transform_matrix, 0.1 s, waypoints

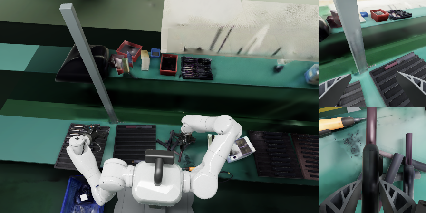R 343 -174 127, -17 0 -99, 19 98 -3, 26. L 363 412 235, 76 -31 -57, -37 -93 1, 90. Camera -154 2 1423, 52 2 -85, 7 -100 2
right matrix: -0.967 0.194 -0.166 0.343 0.197 0.980 0.003 -0.174 0.164 -0.030 -0.986 0.127; gripper: 0.026
left matrix: 0.532 -0.372 0.761 0.363 -0.201 -0.928 -0.314 0.412 0.823 0.014 -0.568 0.235; gripper: 0.090

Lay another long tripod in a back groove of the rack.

right matrix: -0.801 0.573 -0.172 0.343 0.583 0.813 -0.004 -0.175 0.138 -0.103 -0.985 0.127; gripper: 0.000
